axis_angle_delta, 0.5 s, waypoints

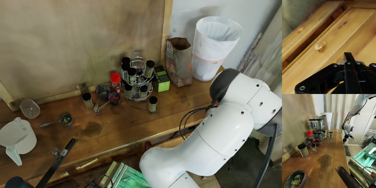R 388 -39 -176, -2 49 -87, -17 86 48, 0. Camera -186 25 898, 56 28 -78, 46 -89 2

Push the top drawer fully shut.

position: 4.4 3.7 -1.1; rotation: -0.25 -0.10 -0.96 1.8; gripper: 0.0
